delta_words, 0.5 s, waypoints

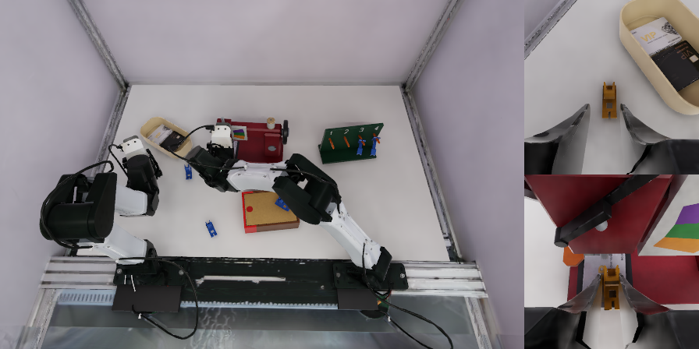R -124 809 535, 9 35 93, 100 -5 -8, 14. L -398 821 489, -43 35 83, 89 1 45, 31. Camera 874, -1 88 48, 100 1 0

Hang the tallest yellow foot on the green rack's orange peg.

R left 6 up 8 near 2 tipaway 1 ccw 1 tipleft 2 close 14 L right 0 tipaway 0 open 1
